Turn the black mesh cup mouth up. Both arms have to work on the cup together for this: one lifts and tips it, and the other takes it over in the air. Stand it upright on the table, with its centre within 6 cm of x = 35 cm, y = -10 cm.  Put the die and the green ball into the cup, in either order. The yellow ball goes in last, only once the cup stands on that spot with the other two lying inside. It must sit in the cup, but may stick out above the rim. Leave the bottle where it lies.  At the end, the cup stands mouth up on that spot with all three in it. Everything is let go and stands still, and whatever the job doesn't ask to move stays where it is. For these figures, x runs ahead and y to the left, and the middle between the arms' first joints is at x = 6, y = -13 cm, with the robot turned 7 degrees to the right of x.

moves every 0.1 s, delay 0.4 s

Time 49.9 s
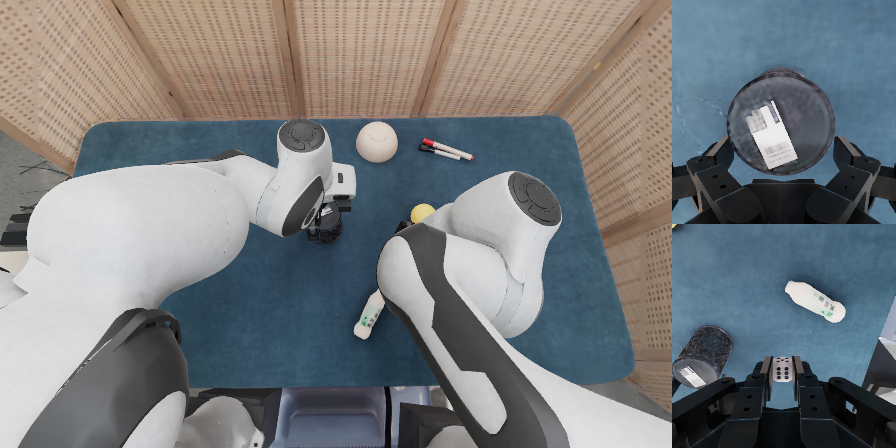C570 R521667289466594499502500400016e554553185 L486700328499600500502500400085e448561249

L500498500
L499496499
L498495498
L498496498
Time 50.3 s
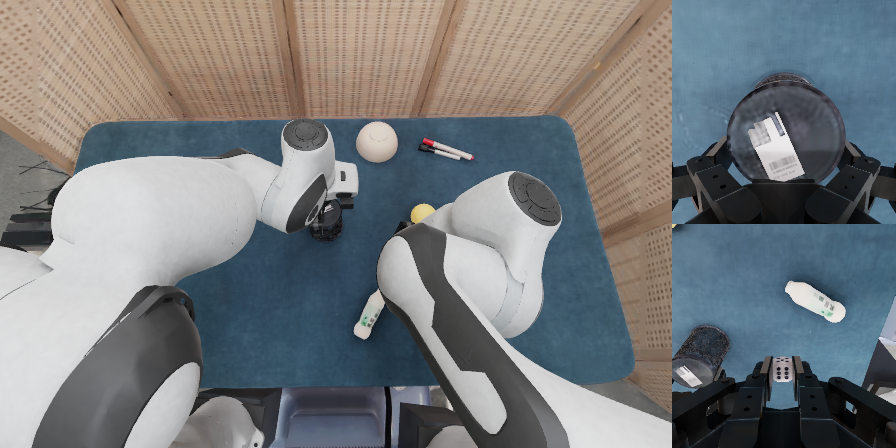C570 R521667289466594499502500400016e554553185 L488703330500600499502499400085e449563252

L498496498
L498496498
L497496498
L497496498
L497496498
L498497497
L498499496
L498500496
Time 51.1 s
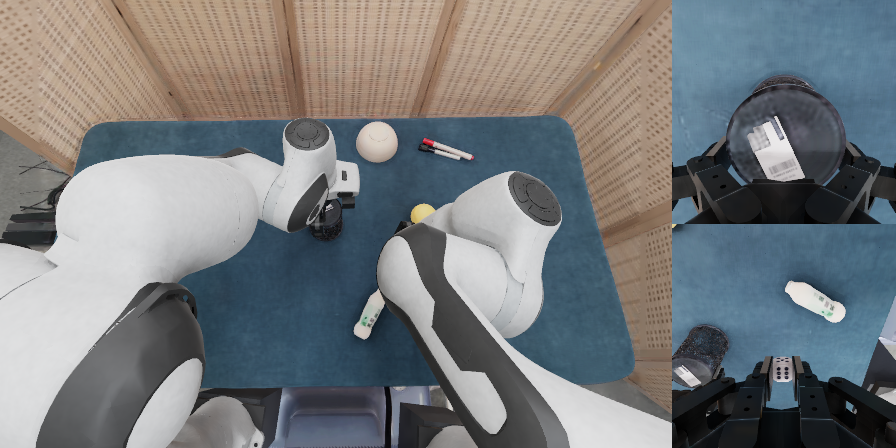C570 R521667289466594499502500400016e554553185 L488703331500600500502500400085e449563253

L498501496
L499501498
hold
hold
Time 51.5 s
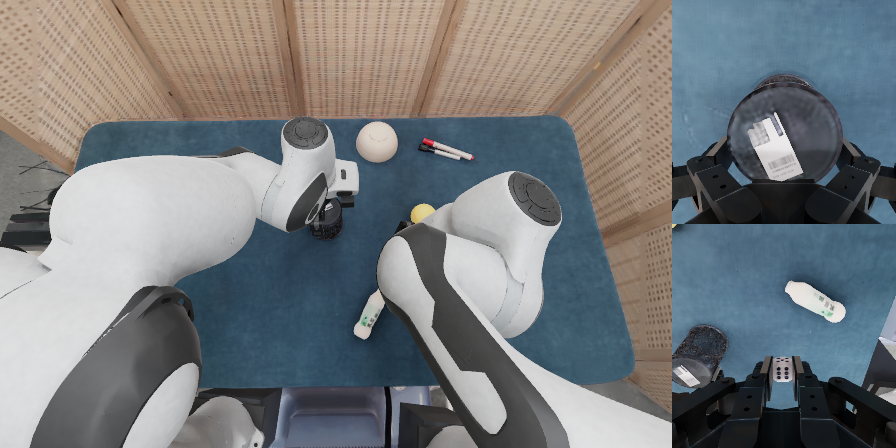C570 R521667289466594500502500400016e554553185 L488702331500600500502500400085e449563252

hold
L504500500
L507500501
L510500501
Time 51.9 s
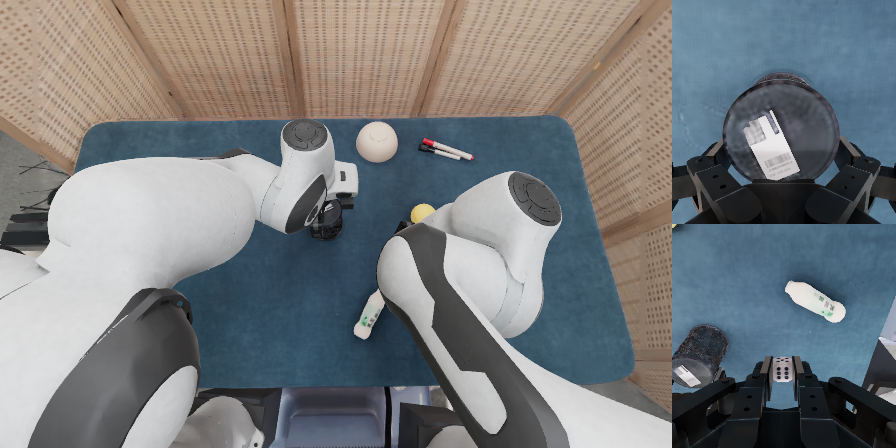C570 R521667289466594500502500400016e554553185 L487702330500600500502500400085e449563252

L510500501
L511500502
L512500503
L513500504
L511500505
L509501505
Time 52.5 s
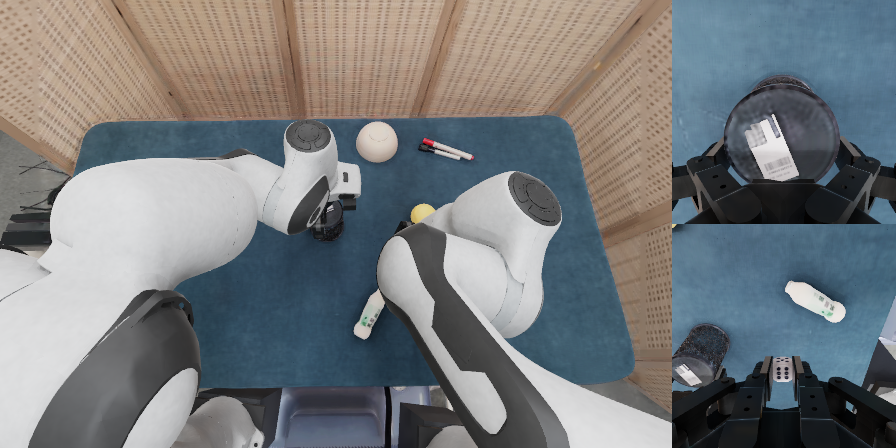C570 R521667289466594500502500400016e554553185 L489702329500600500502500400085e449563252

L507502504
L506502504
L505502504
L505503504
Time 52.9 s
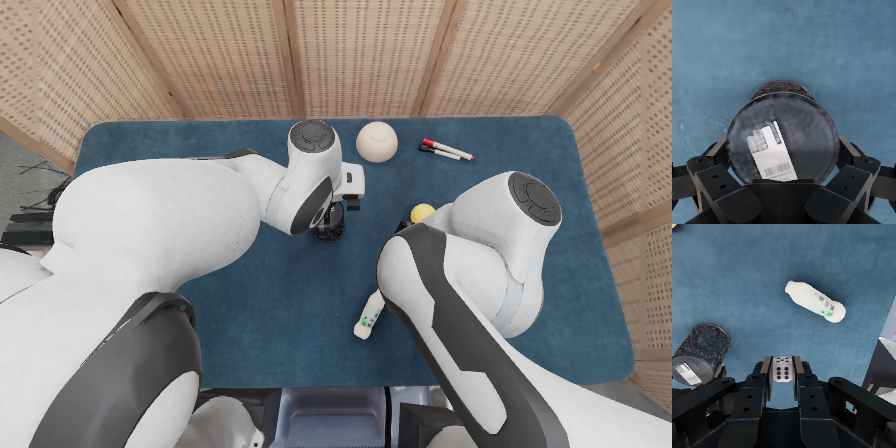C570 R521667289466594500502500400016e554553185 L491702329500600500502500400085e449563252

L503504504
L501505504
L500506503
L499505503
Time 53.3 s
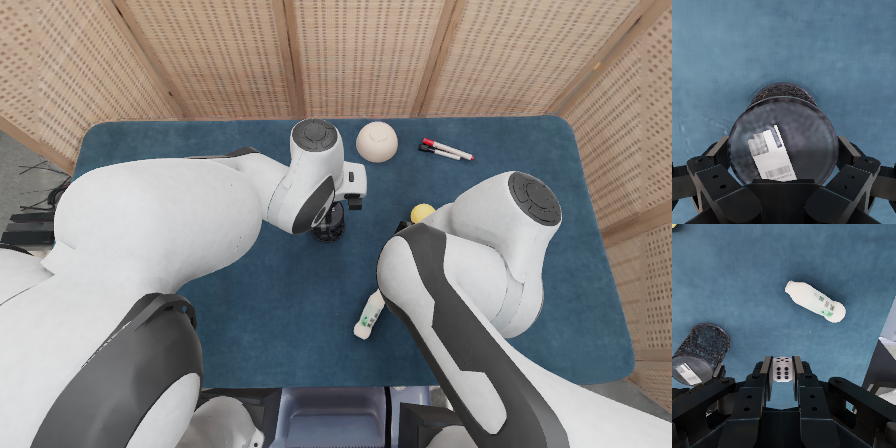C570 R521667289466594500502500400016e554553185 L492701329500600500502500400085e449563252

L500504502
hold
hold
hold
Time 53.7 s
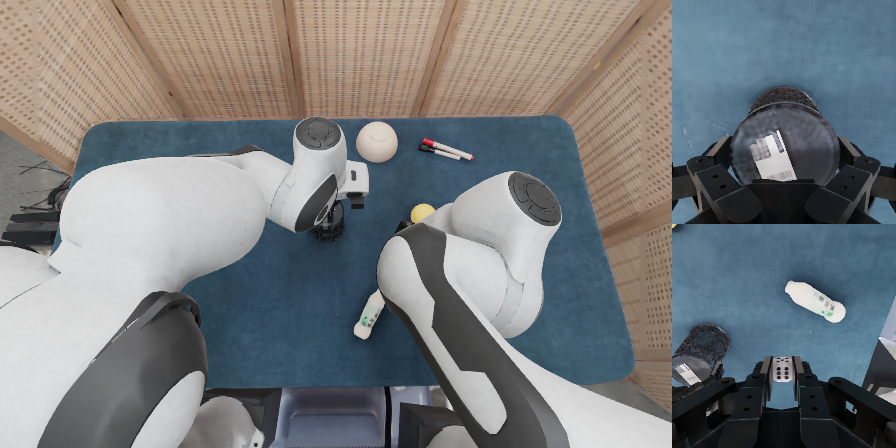C570 R521667289466594500502500400016e554553185 L492701330500600500502500400085e450563252

L500498500
L500498499
L499498499
L499498499
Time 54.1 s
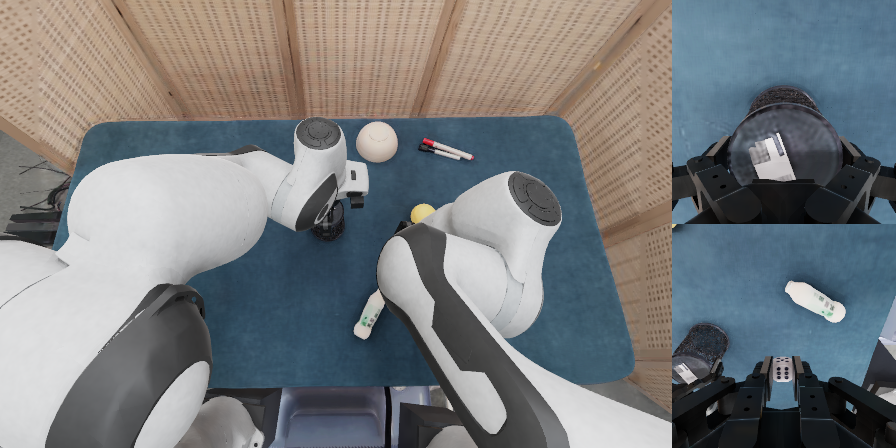C570 R521667289466594500502500400016e554553185 L492703331500600499502499400085e450564253

L499498499
L499498499
L499498499
L499498499
L499498499
L499498499
L499498499
L499498499501500500460
L499498499501500500460
L499498499500500500460
L498499496500500500460
L498490496499500500460
L498479496499500500460
L498464496
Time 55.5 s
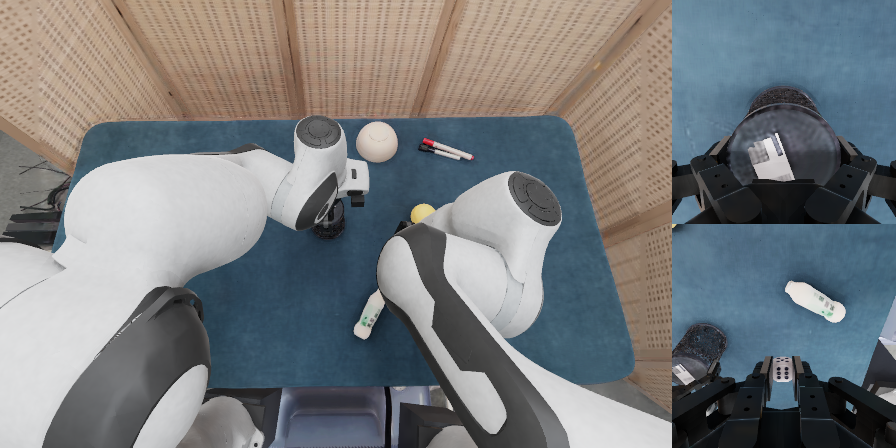C570 R521667289466594500502500400016e554553185 L493701331500600500502500400081e450564253

L498453494
L499455494499500499490
L499454488498500492490
L499456482498500485490
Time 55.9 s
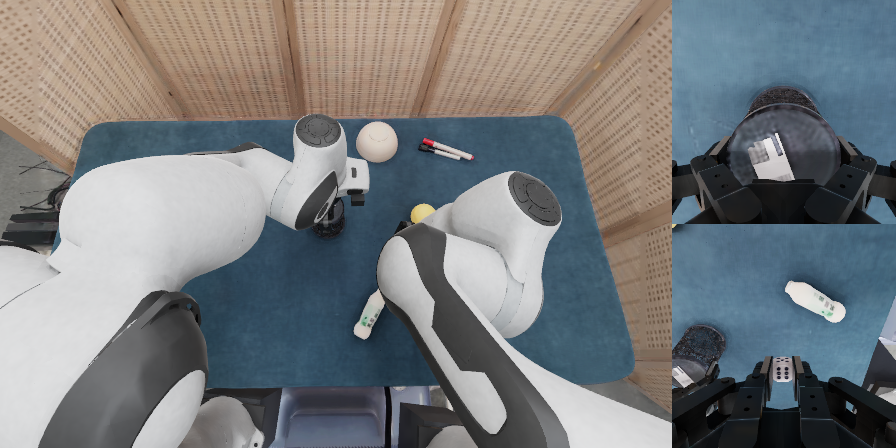C570 R521667289466594500502500400016e554553185 L493699332500600501502501400081e450563251

L495466475497501478490
L490474471498501475490
L488482470499501474490
L489486471500500474490
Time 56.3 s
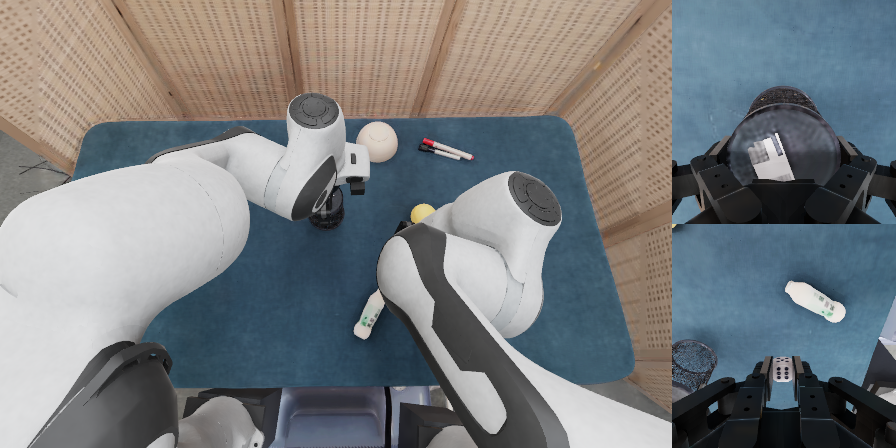C570 R521667289466594500502500400016e554553185 L492686332502600502503502400081e447558243

L491487472500500474490
L492487474501500473490
L493485474500500472490
L494483475500500472490
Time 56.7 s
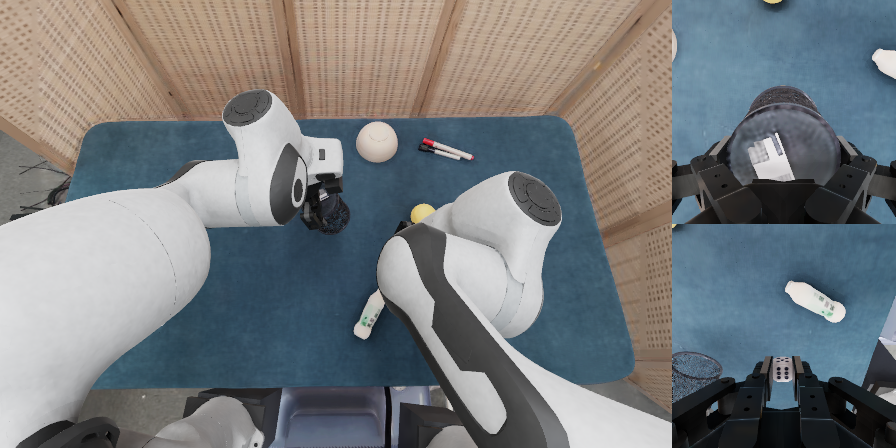C570 R521667289466594500502500400016e554553185 L491678326528596500502499400081e443554232

L494481476501500471490
L495480477501500471490
L495479477502500470490
L496479478502500470490
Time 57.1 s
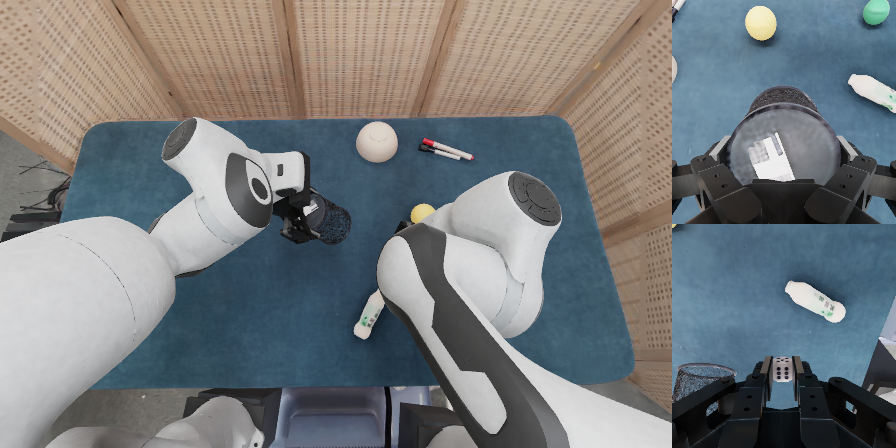C570 R521667289466594500502500400016e554553185 L488676319552586500503499400081e440553225

L496479479502499470490
L496479480502499470490
L496479482502498469490
L495479483502498469490
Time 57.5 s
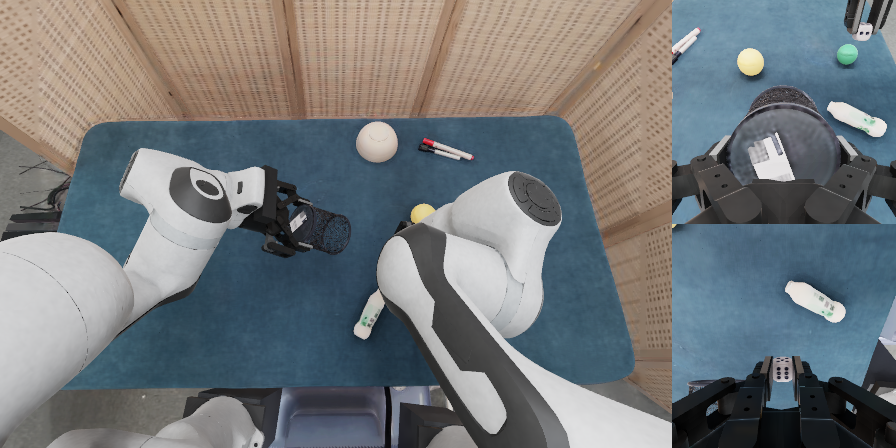C570 R521667289466594500502500400016e554553185 L485672311573568499501498400081e436552222

L494482485502497469490
L493485488502497470490
L493488490502497470490
L493490492502497470490
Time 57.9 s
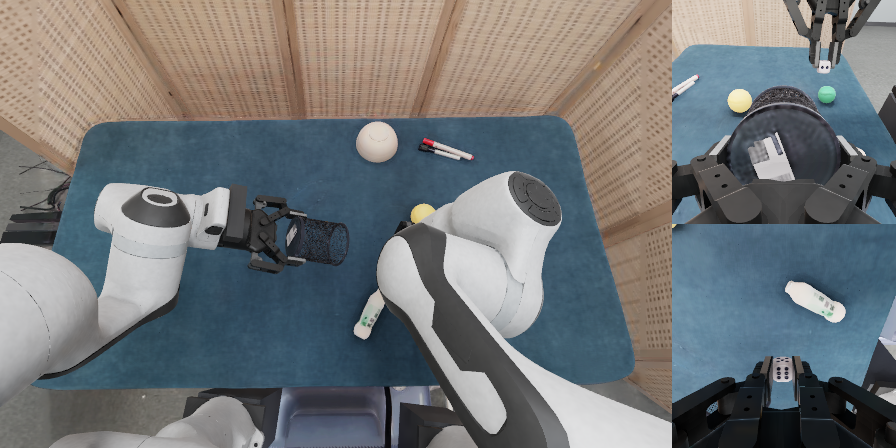C570 R521667289466594500502500400016e554553185 L484667303589545499500497400081e433552222

R494492499500500506490 L493492494501496472490
R489484497500500511490 L492493496501496473490
R481474495500500519490 L492494498501496475490
R477465492500499525490 L491493499501496476490
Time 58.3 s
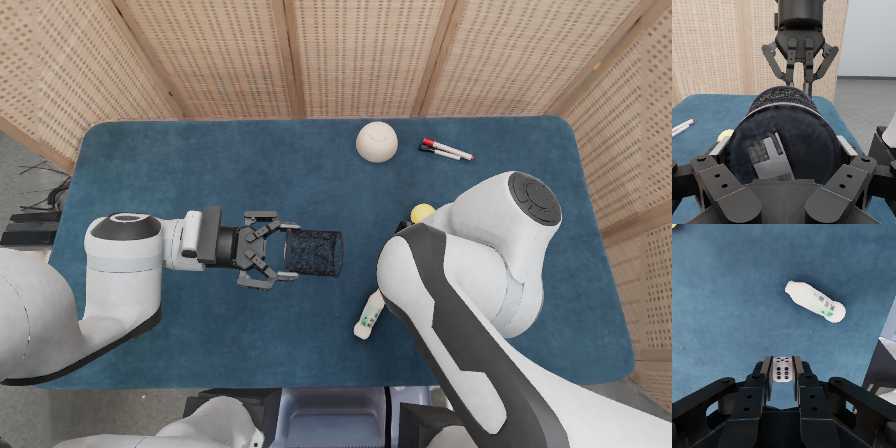C570 R521667289466594500502500400016e555553185 L482660295598519498499498400081e431553226

R474459489500498528490 L490493500501496476490
R472455487501498529490 L489493500501496476490
R471453485502498529490 L488494500501496476490
R470453484502498529490 L487496498501497477490
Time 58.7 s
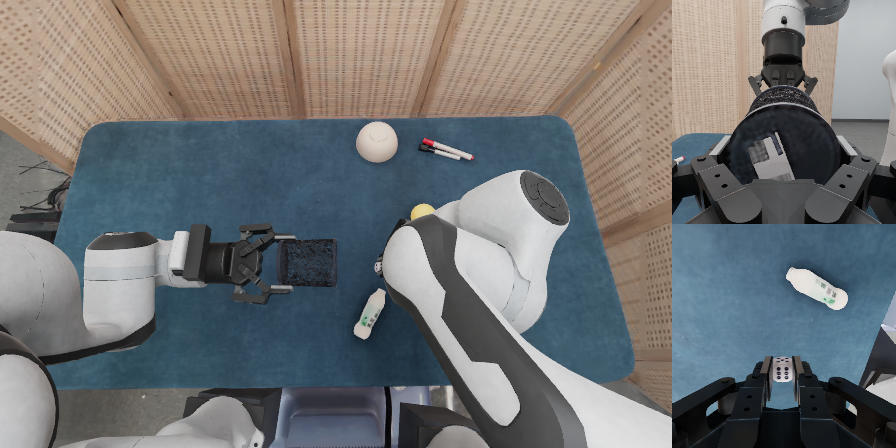C570 R519665290458591500500499400016e555553185 L480657289600494498498498400081e429556237

R471455484502498528490 L488497498501497478490
R472458484502498527490 L488498497501498479490
R474467485503498523490 L490499499502498482490
R474475486503498519490 L491500501502499485490
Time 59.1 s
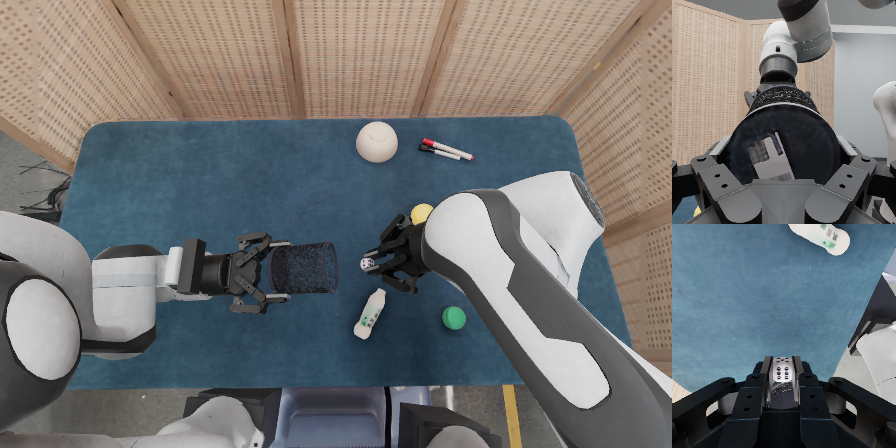C570 R511654289435576499499498400016e559553183 L479653286596473500499498400081e427560248

R476485486502498514490 L492501504502499490490
R476491486502498511490 L493502506502499493490
R478497487502498508490 L494501506502499495490
R479500489502499506490 L495501506503499496490
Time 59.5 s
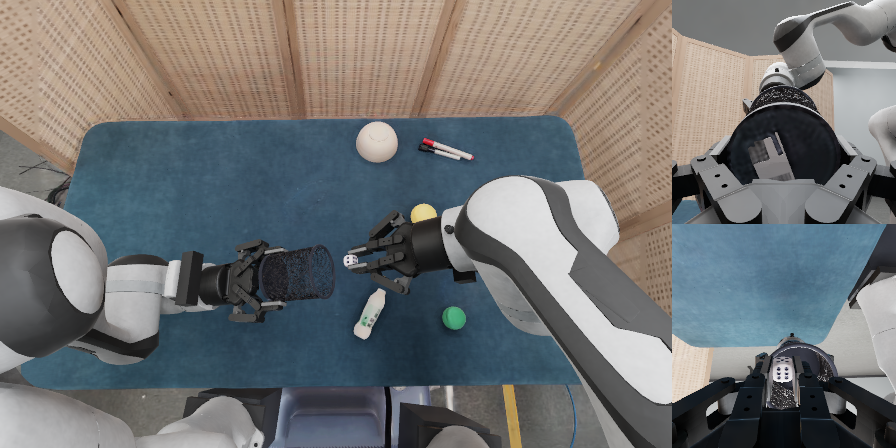C570 R504645288420560499499498400016e561554182 L477652283590457501500497400081e425566258

R480504491502499505490 L495501506503499496490
R481506493502499503490 L495501506503498496490
R485506494502499503490 L496502505502499496490
R486507496502499502490 L497503504501499497490
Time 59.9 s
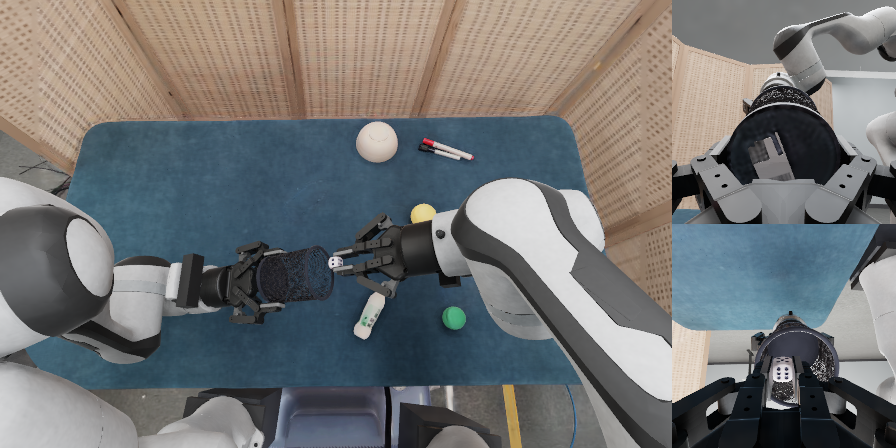C570 R498643286415553499500498400016e562554182 L476652282589454501500497400081e425569262

R487506497502499503490 L499503502
R487506497502499503490 L500502501
R488505496502499503490
R488505497502500502490
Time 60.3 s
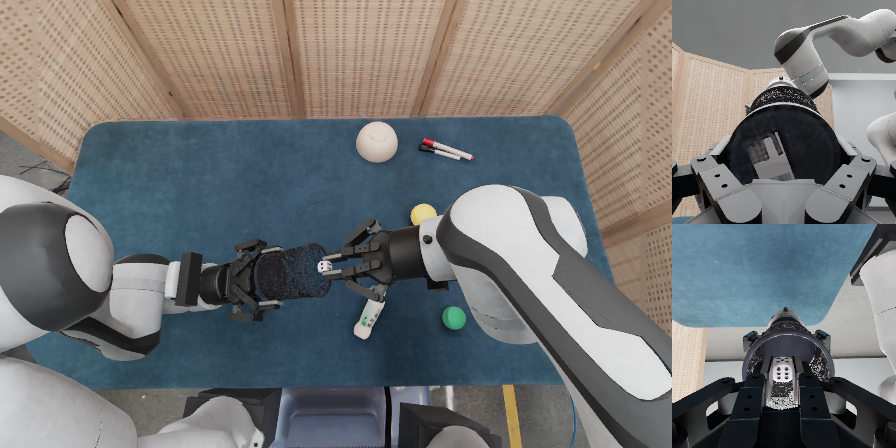C570 R494644285415552499500498400016e562553182 L475651283587451501501500400081e424570263

R488505497 L500497499
R489504497502499502490 L501497499
R491502496502499502490 L501497499
R493501497502499503490 L501498499
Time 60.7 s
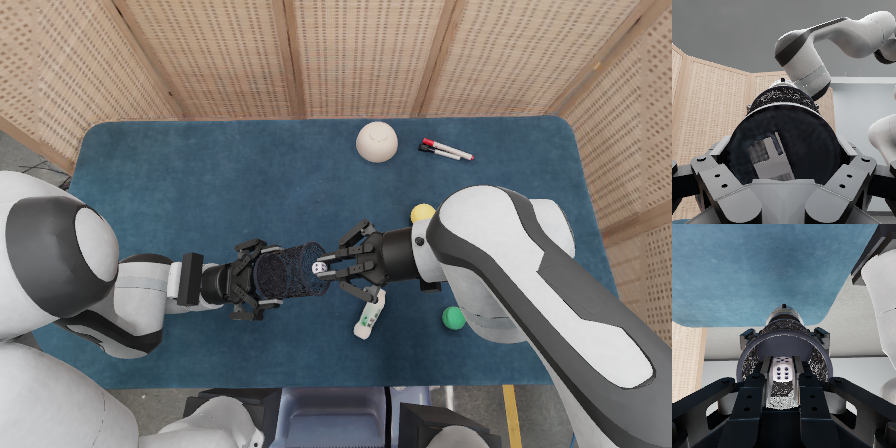C570 R492646285414552499501498400016e562553184 L475653284586450502501499400081e423572266

R494500498502500503490 L501498499
R495499498502499503490 L501498499
R495499497502499502490 L501498499
R496500497 L501498499
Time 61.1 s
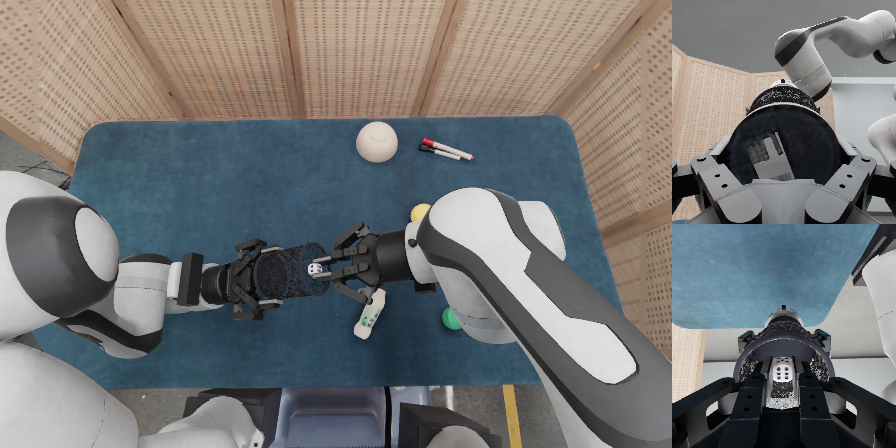C570 R490647285415552499500498400016e561553185 L475653284586450502501499400081e423572266

R498500497 L501498499
L501498499
L501498499
hold
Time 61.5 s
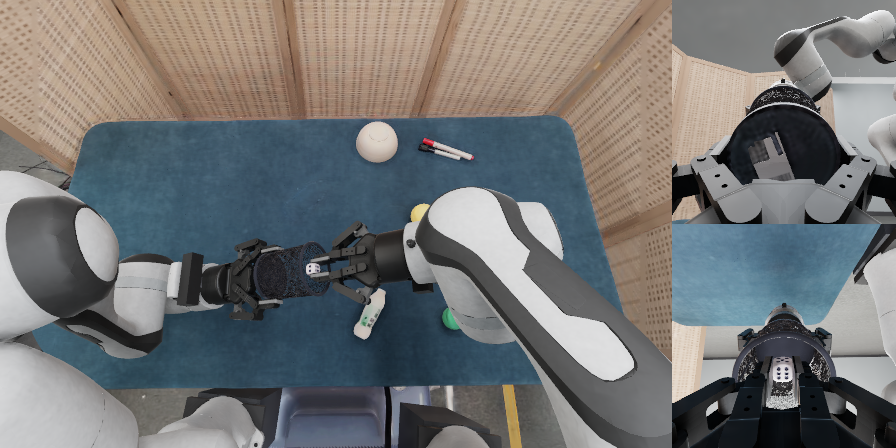C570 R489647285414551499501499400016e561553185 L475653284586450502501499400081e423572266

hold
hold
hold
hold
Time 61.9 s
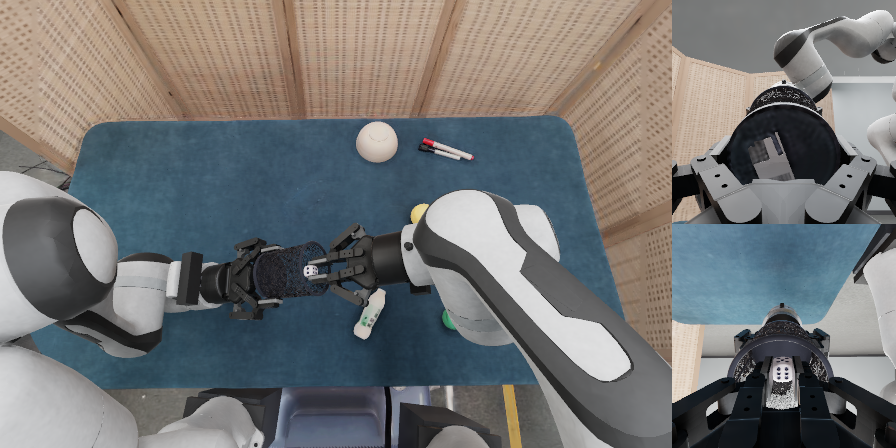C570 R489647284414551499501500400016e562553185 L475652284586450501501500400081e423572265

hold
hold
hold
hold
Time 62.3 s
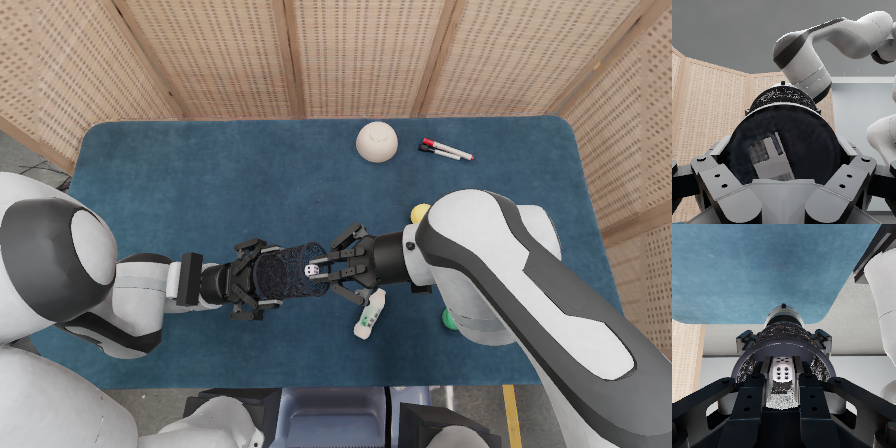C570 R489647284414550499501500400016e562553185 L475652284586450501501500400081e423571265

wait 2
R500499500501500500515
R500499500501500500515
R500499500500500500515
R500499500500500500508
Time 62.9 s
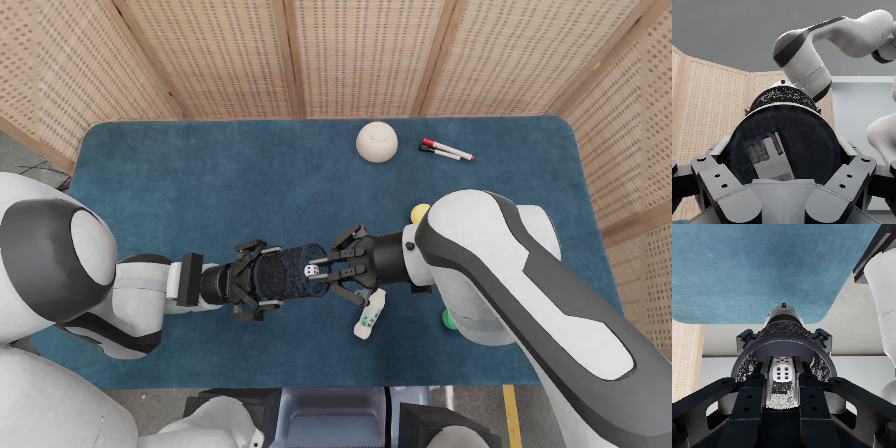C570 R489647284414550499501500400016e562553185 L475652283587450501501500400081e423571265

R509494500
R518489500
R531486499500500499500
R541485496499499497500
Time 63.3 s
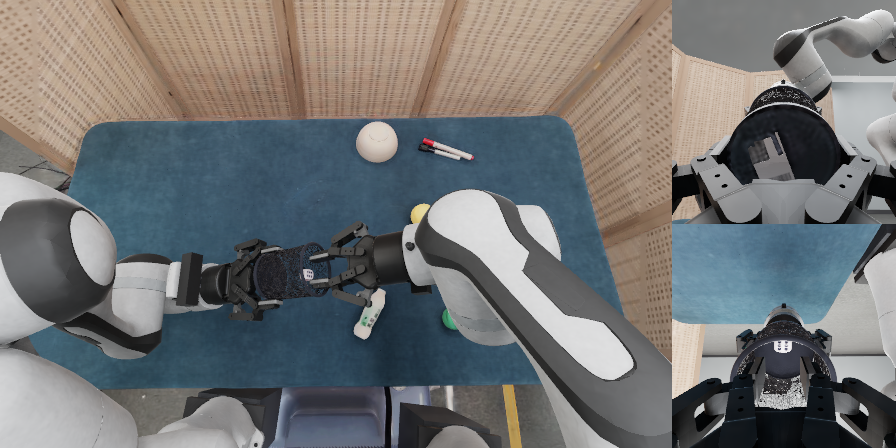C570 R489647284414550499501500400031e562553185 L475652284587450501501500400081e423571264

R547497493497498492500
R548508490495498487500
R545520489494498483500
R541528488493497481500
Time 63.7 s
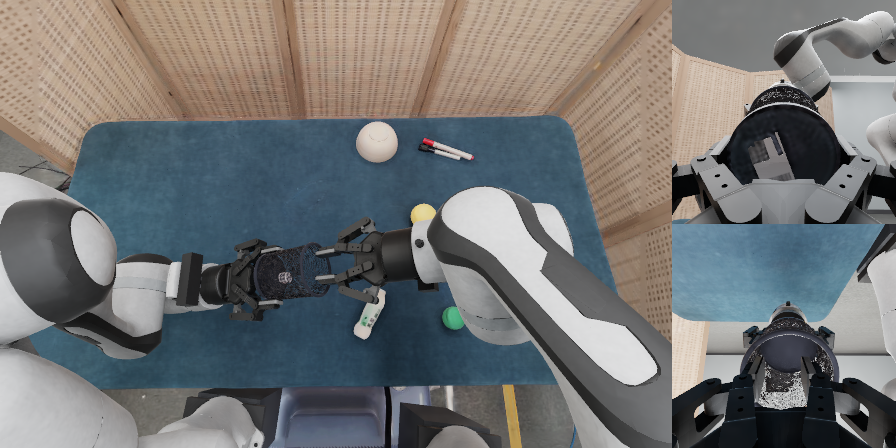C570 R493645286413550501500502400032e563553184 L475652283587450501501500400081e423571264

R540531489492497480500
R541533490492498480500
R541535492493498479500
R542536494493498478500
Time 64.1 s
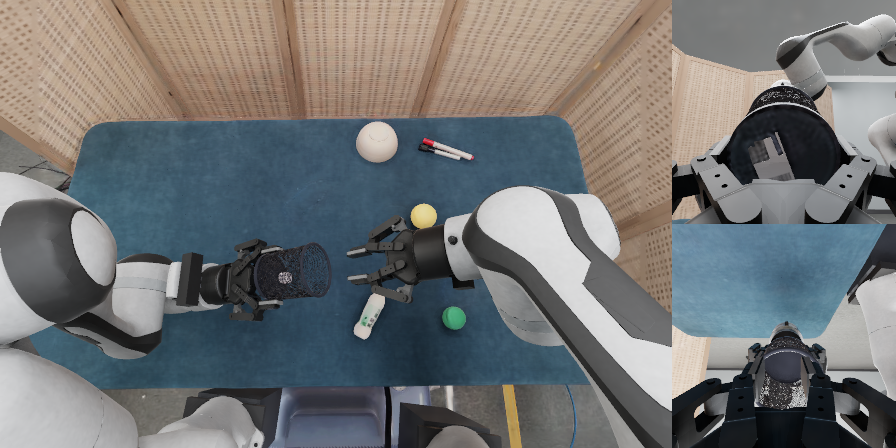C570 R506646285419559499502501400032e563554180 L475652283587450501501500400081e424571264

R542538495493498478500
R542539497493499478500
R543540498492499477500
R544540498492499477500
